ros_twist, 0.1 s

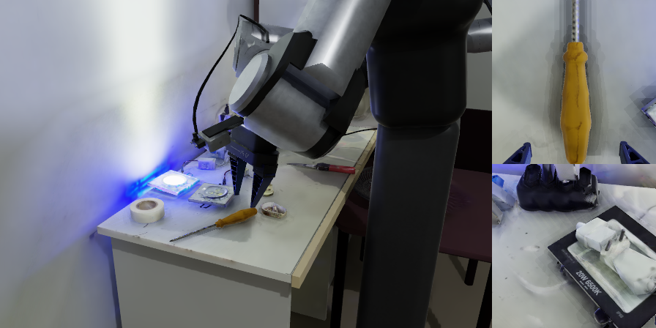R 241 -214 99, 80 14 -59, 16 -99 -1, 103. L 219 180 51, 14 15 -98, 83 -56 3, 55. Camera -98 907 444, 37 -85 -38, -92 -40 0

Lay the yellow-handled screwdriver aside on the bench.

right_twist: {linear: {x: 0.000, y: 0.000, z: 0.000}, angular: {x: 0.00, y: 0.00, z: 0.00}}
right_gripper: {position: 0.103}
left_twist: {linear: {x: 0.006, y: 0.000, z: -0.096}, angular: {x: -0.03, y: 0.02, z: 0.00}}
left_gripper: {position: 0.045}
